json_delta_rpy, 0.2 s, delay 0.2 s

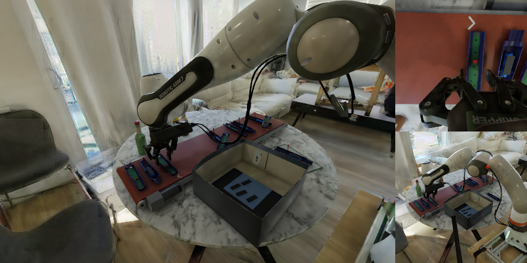R 685 270 66, 1 0 -100, -1 100 0, 51. Camera 118 510 510, 71 -53 -46, -60 -80 -3

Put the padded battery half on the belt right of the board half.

{"arm": {"position": {"x": -25.3, "y": -45.5, "z": 25.6}, "rotation": {"roll": 0.0, "pitch": -0.3, "yaw": 0.3}, "grip": 0.59}}
